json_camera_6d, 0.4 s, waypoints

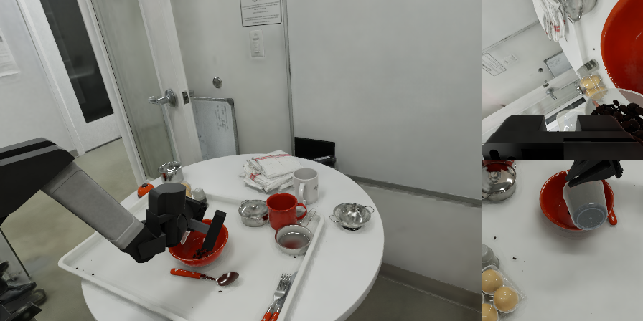R -174 85 781, 7 -25 97, -36 90 25, 8. Camera 587, -13 -89 -44
{"arm": {"position": [-0.174, 0.085, 0.781], "rotation": [0.931, 0.364, 0.027, -0.359, 0.898, 0.253], "gripper": 0.008}}

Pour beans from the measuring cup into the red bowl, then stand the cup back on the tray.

{"arm": {"position": [-0.251, 0.060, 0.797], "rotation": [0.942, -0.252, -0.221, 0.279, 0.955, 0.102], "gripper": 0.000}}
